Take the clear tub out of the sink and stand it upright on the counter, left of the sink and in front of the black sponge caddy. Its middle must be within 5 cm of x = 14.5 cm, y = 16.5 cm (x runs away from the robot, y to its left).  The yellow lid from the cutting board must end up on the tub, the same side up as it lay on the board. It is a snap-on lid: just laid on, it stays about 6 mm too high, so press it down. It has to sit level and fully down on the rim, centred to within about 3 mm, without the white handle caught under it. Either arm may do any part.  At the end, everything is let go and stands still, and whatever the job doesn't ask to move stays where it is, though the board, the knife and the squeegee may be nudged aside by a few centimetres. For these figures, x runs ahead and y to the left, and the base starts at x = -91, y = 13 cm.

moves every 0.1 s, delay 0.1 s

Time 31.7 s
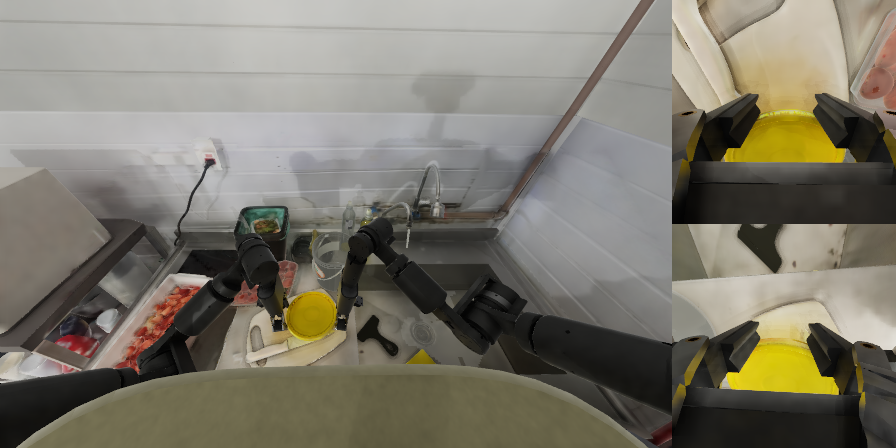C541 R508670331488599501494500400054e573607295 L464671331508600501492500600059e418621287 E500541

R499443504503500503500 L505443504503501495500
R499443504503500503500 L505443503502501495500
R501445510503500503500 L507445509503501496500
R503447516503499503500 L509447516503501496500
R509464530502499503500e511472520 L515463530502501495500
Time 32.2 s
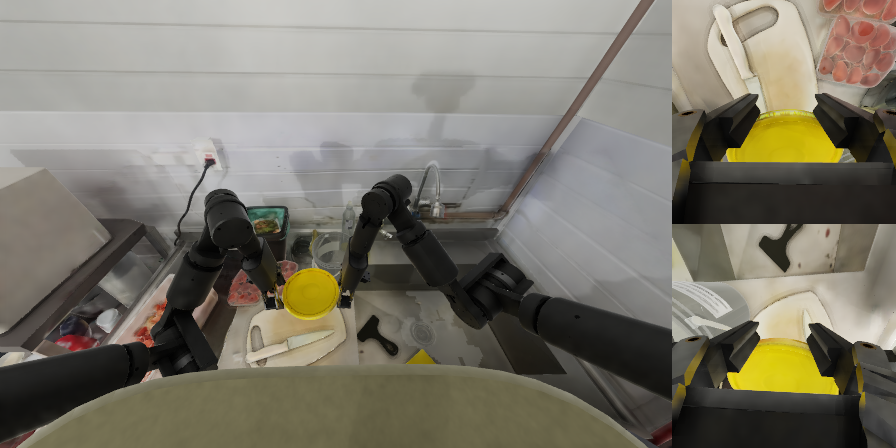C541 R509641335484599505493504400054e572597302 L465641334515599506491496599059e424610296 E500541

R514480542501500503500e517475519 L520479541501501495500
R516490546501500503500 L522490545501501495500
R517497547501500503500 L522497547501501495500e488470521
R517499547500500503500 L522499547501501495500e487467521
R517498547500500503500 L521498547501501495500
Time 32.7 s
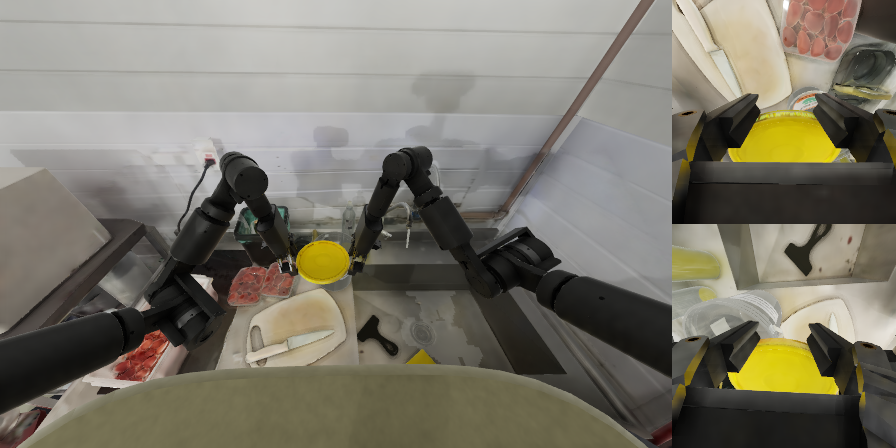C541 R518634357480598506493505400054e578585311 L475634357523597507491495599059e423593307 E500541

R516498543501500503500 L520498543501501496500
R514499539501499503500 L519498539501501496500
R509500527 L513497527e499465511
R505498516 L509497516e497473508
R501498508 L505498507
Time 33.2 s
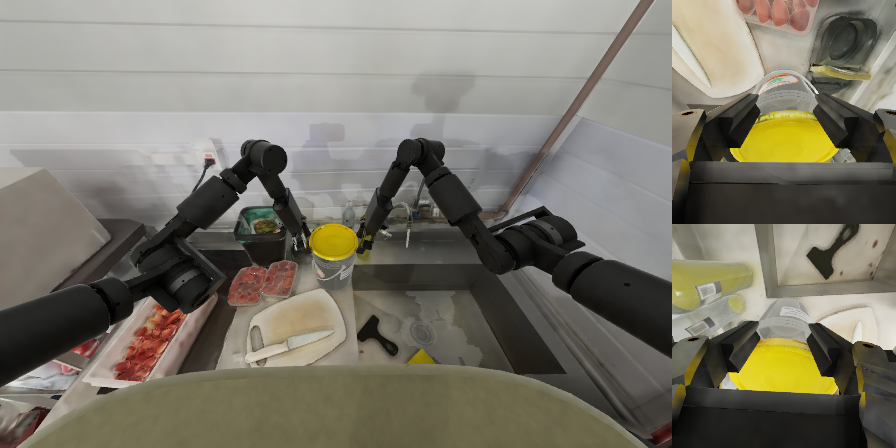C541 R525634376476597506493505400054e581574315 L482634376528596507491495599059e423576313 E500541

R498498502 L503498501
R498499500 L502499499
L502499500
R498499500 L502499500
R498499500 L502499500
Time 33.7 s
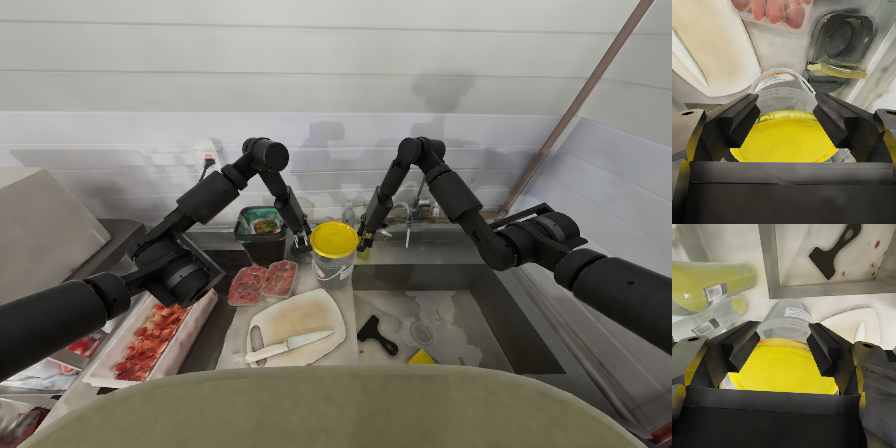C541 R525634378476597507493505400054e580572315 L483634377528596508491495599059e423573314 E500541

R498499500 L502500499
R498498500 L502500499
R498499500 L503499500
L502499500
L502499499
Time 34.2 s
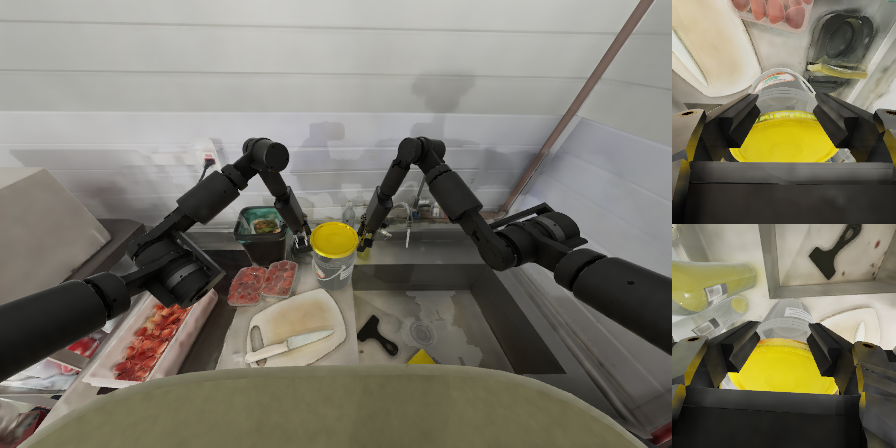C541 R525634378476597507493505400054e580572315 L483634377528596508491495599059e423573314 E500541

R498499500 L502499499
R498499500 L502499500
R498499500 L502499500
R498499500 L502500500
R498499500 L502500499
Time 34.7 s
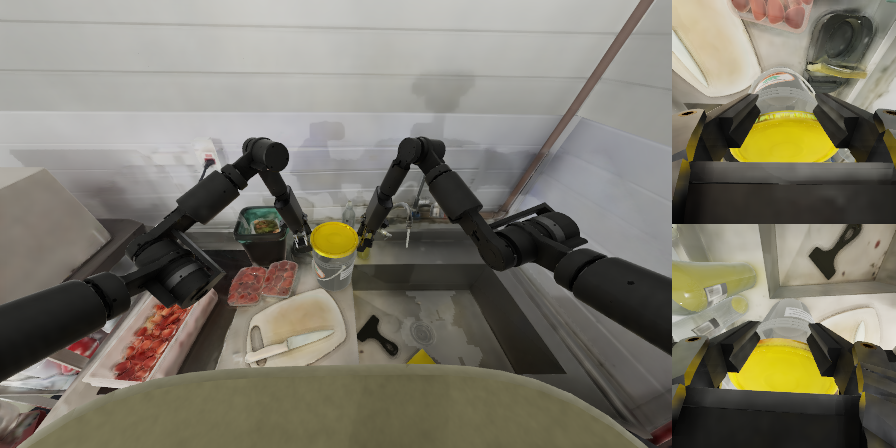C541 R525634378476597507493505400054e580572315 L483634377528596508491495599059e423573314 E500541

R498499500 L502499499
L502499500
L502499500
L502499500
L502499499
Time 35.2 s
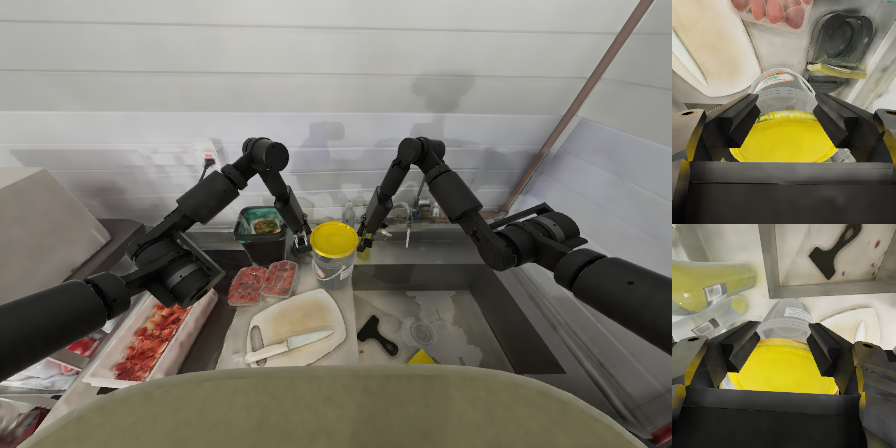C541 R525634378476597507493505400054e580572315 L483634377528596508491495599059e423573314 E500541

L502499499
L502500500
L503500500
L502499499
L502499499
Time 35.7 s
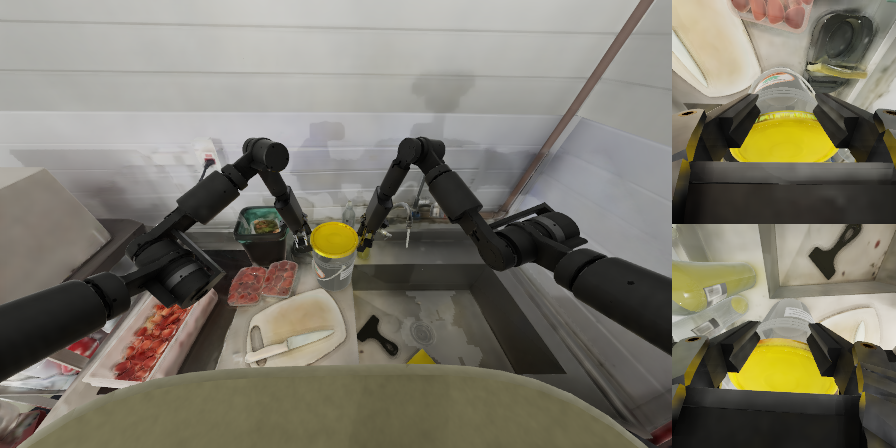C541 R525634378476597507493505400054e580572315 L483634377528596508491494599059e423573314 E500541

L502500500
L502499500
L502499500
R499498500 L502499499
L502499499
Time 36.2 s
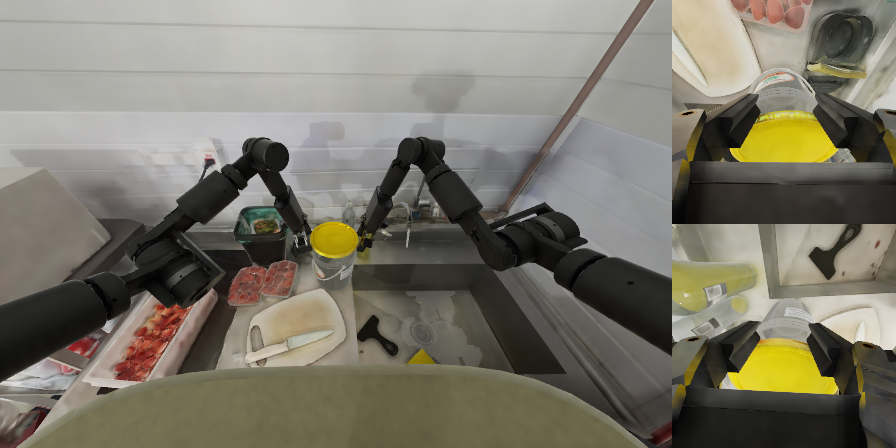C541 R525634378476597507493505400054e580572315 L483634377528596508491494599059e423573314 E500541

R498499500 L502500500
R498499500 L502500500
L502499499
R498499500 L502499499
L502499500
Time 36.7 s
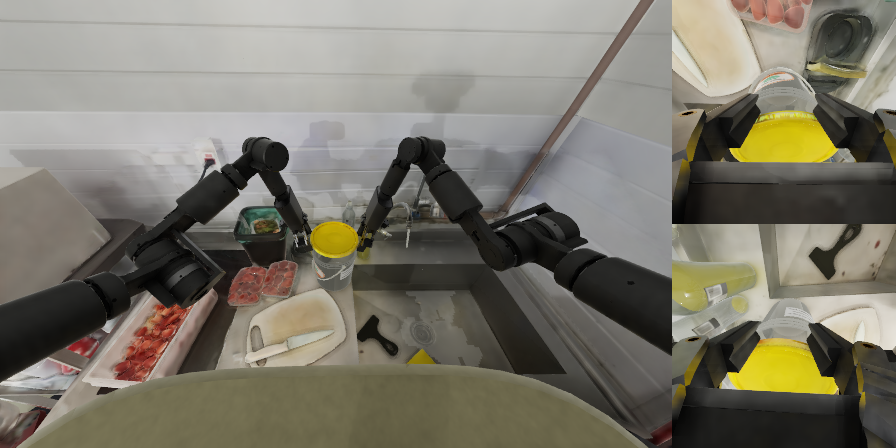C541 R525634378476597507493505400054e580572315 L483633377528596508491494599059e423573314 E500541

L502499500
R498499500 L502499499
L502499499
L502500500
L502500500
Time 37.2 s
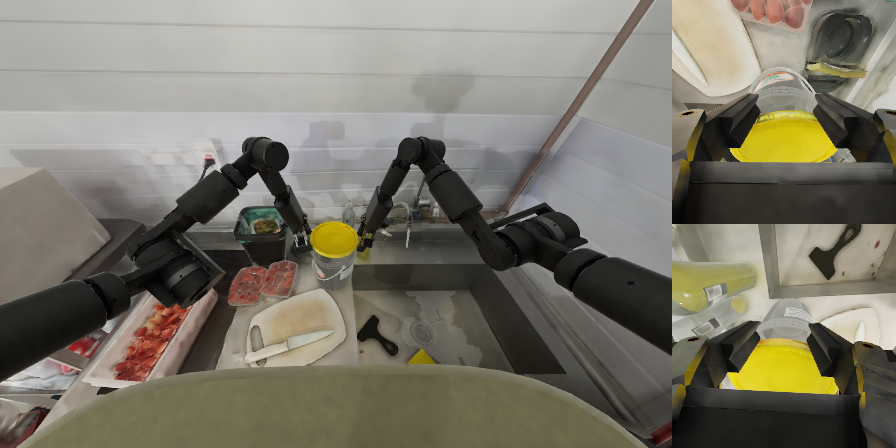C541 R525634378476597507493505400054e580572315 L483633377528596508491494599059e423573314 E500541

R498499500 L502499500
R498499500 L502499500
L502499499
R498499500 L502499499
L502499500
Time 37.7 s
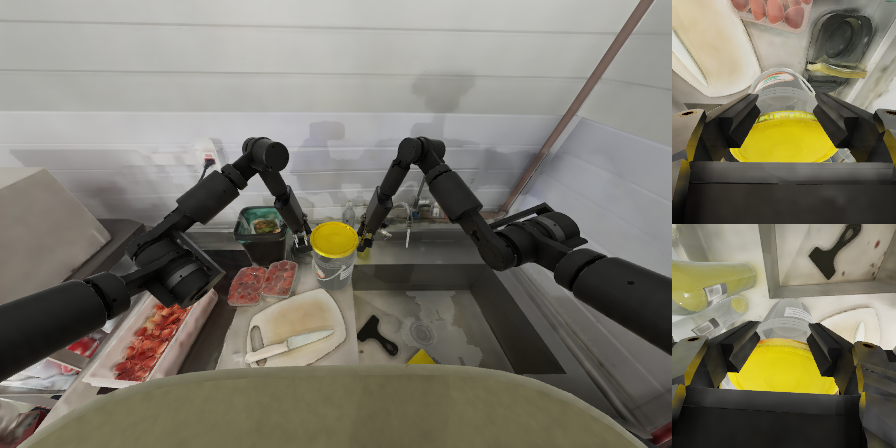C541 R525634378476597507493505400054e580572315 L483633377528596508491494599059e423573314 E500541

L502499500
R498499500 L503500499
R498499500 L502500499
R499503500500500499500 L502505499
R499508499 L503510499500501498500
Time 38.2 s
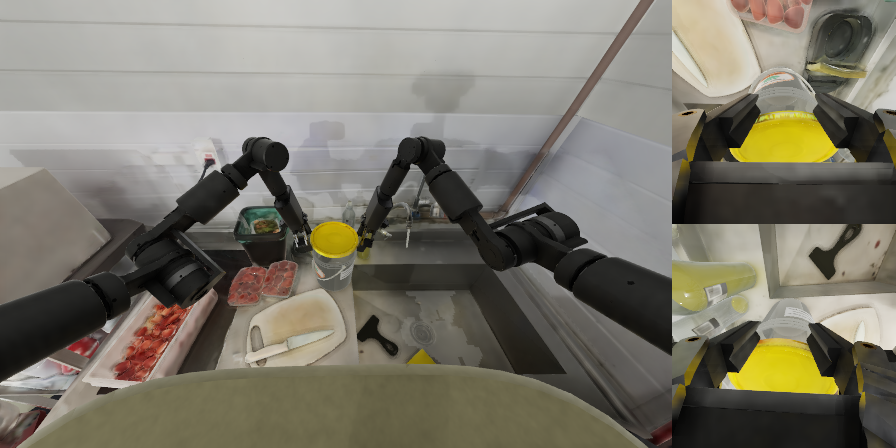C541 R525634378477597507493505400054e580572315 L483634377528596508491494599059e423573314 E500541

R498511498500500498500 L503515498500501497500
R498512498501499498500 L502517497500501497500
R498511499 L502514498e487508501
R499509500 L502510499e488502502
R499507500 L502507499
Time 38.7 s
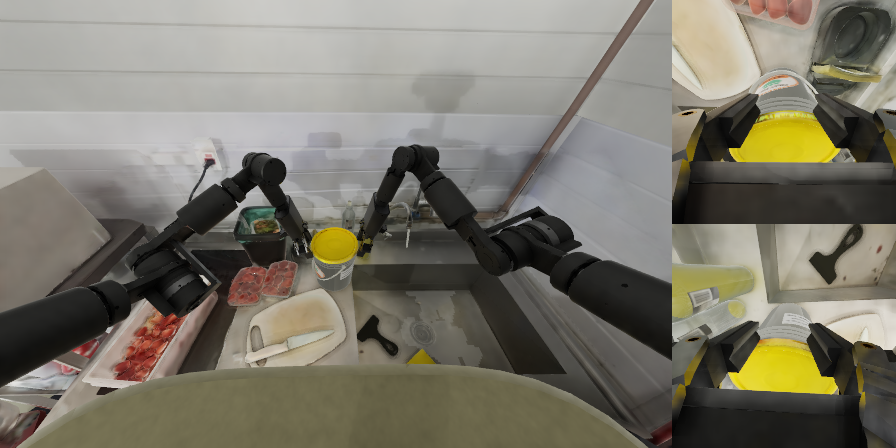C541 R526640377480598507493506400054e580574315 L483642377531595508491495599059e420579314 E500541

R498507500 L502507499
R502504500 L498504499
R507500500 L494500499
R509496499499500501500 L492497499e485498503
R510494499498500502500 L490494499499500499500e484494504
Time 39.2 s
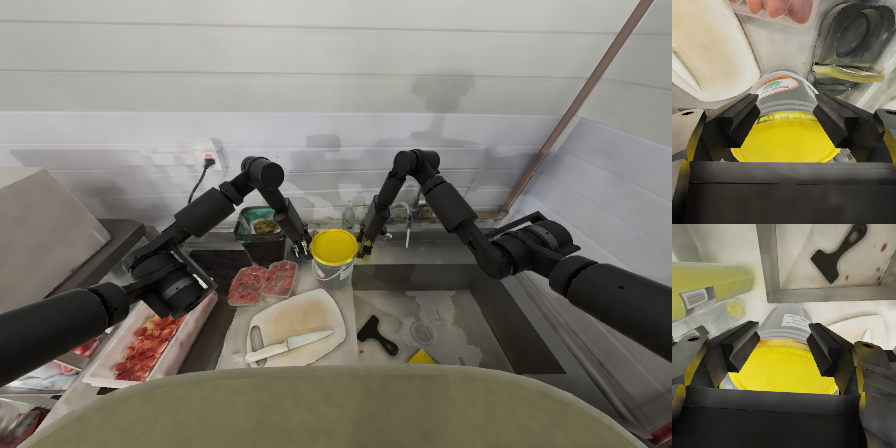C541 R526641377478597507494506400054e581576314 L482643376532594508492495600059e418579314 E500541

R504484501497500507500 L494485500496500498500
R497475503496500511500 L501475501495500498500
R486484503497500507500 L514482502497500499500
R475495503 L525493502
R478500501 L522500501
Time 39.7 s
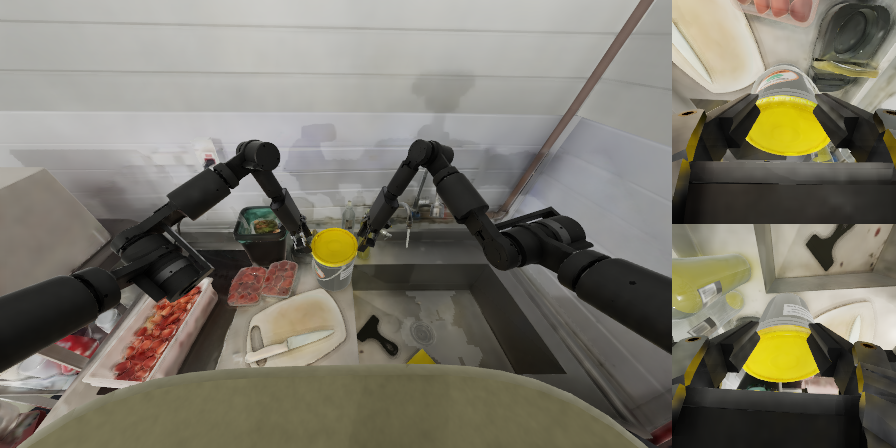C541 R524634378467595502494500400054e583572316 L484636377535594503492500600059e418570316 E500541

R485503501 L515503501
R492507501 L508507500
R498509500 L502509499
R500509500 L500509500
R500508500 L500508500e495501501
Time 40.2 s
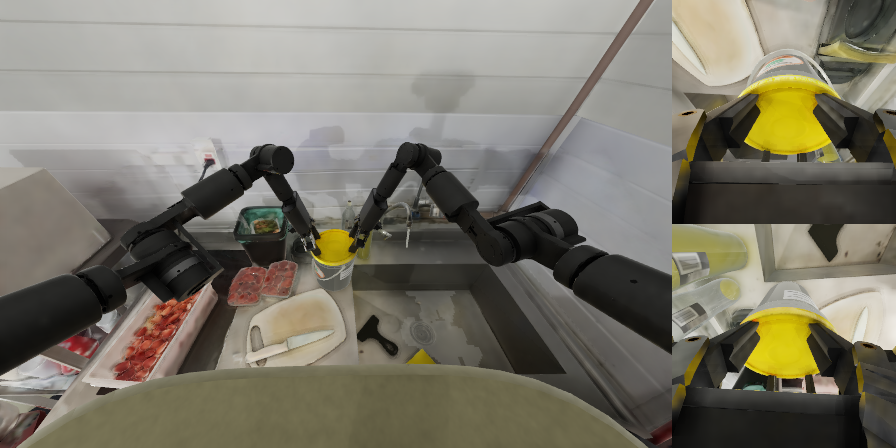C541 R518637379467594503494501400054e578568315 L490639377535594503492500600059e424567315 E500541

R500504500 L500504500e494500502
L499502500
L500500500500500500500 B500500500
L500500500
L498499500
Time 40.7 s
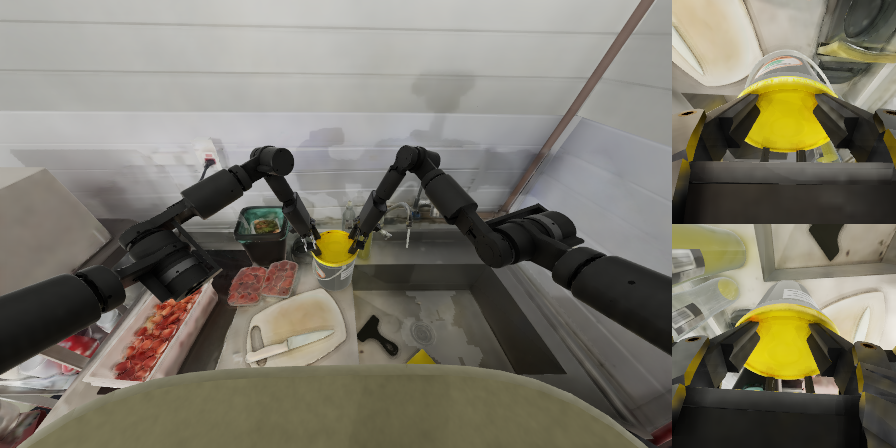C541 R518638379467594503494501400054e578569315 L491639377536593503493499600059e424567315 E500541

L499497500
hold
hold
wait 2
R500494500 L500494500
R500487500 L500488500
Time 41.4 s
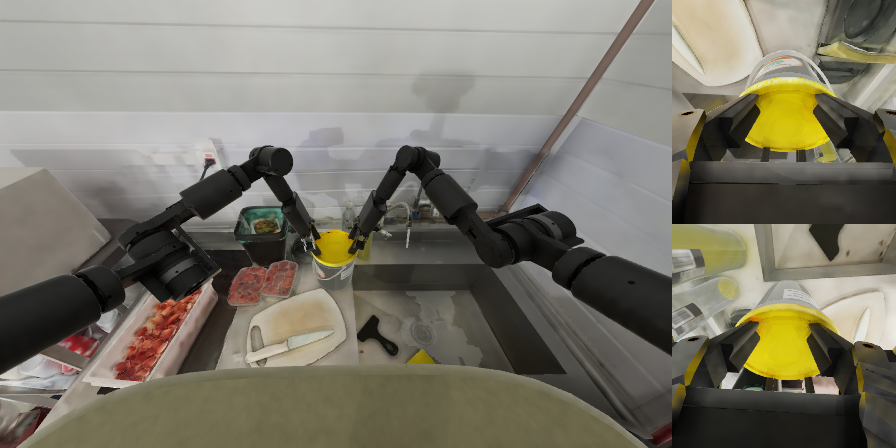C541 R518638378467594502494501400054e578569315 L490638377536593503492500600059e423567315 E500541

R508477494500500498500 L492479495500500503500
R515470489500500497500 L484472489499500505500
R521470484500500495500 L477472484499500506500
R527472481500500494500 L472475482500500508500
R520481486500500496500 L479484487500501506500
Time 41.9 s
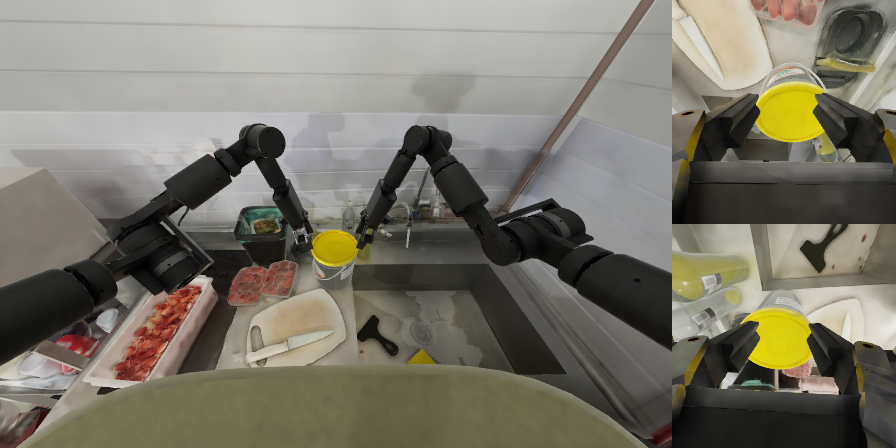C541 R525625373473596502494500400054e581569316 L483626372528596502492500600059e419564316 E500541

R512489492500500498500 L488490492500500503500
R505494497 L495495497
R501499500
hold
hold
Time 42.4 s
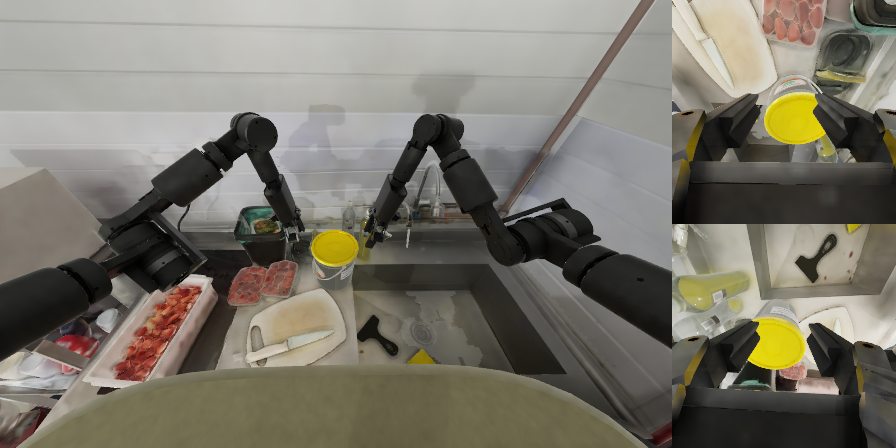C541 R530621370476597502494501400054e584570317 L478621369524597503493499600059e416564317 E500541

hold
hold
hold
hold
hold
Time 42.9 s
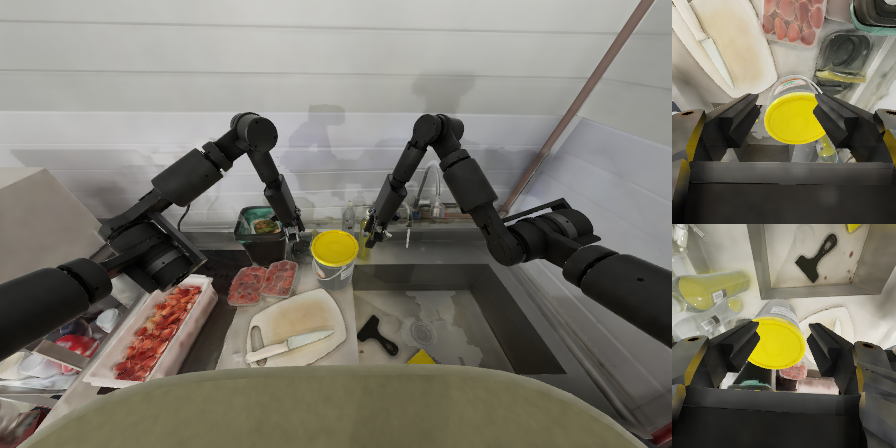C541 R530621370476597502494501400054e584570317 L478621369524597503493499600059e416564317 E500541

hold
hold
hold
hold
hold
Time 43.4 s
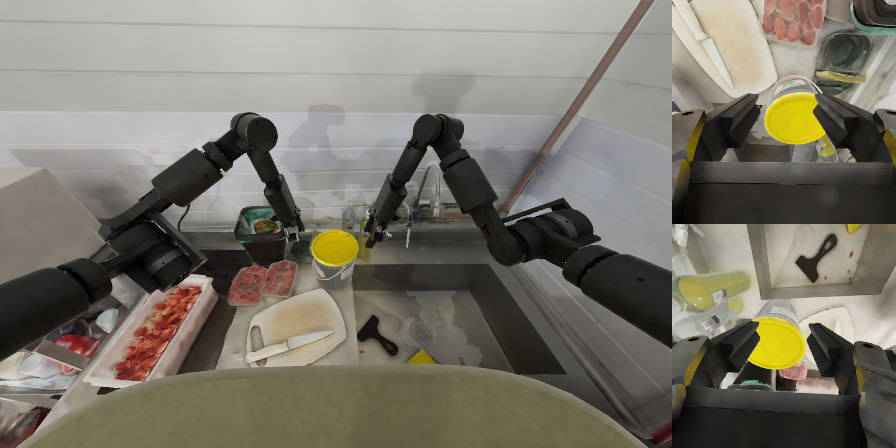C541 R530621370476597502494501400054e584570317 L478621369524597503493499600059e416564317 E500541

done
